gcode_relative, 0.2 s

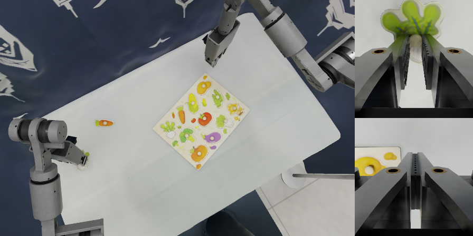R 584 -233 70, 0 1 -100, 32 -95 -1, 0. L 498 330 61, -11 10 -99, -64 -77 -1, 12. Camera 312 63 838, 20 -11 -97, -49 -87 0

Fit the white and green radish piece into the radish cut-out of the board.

T2 G91 G1 X8.6 Y-51.6 Z3.1 A-1.0 B-1.1 C-2.4 S8.0
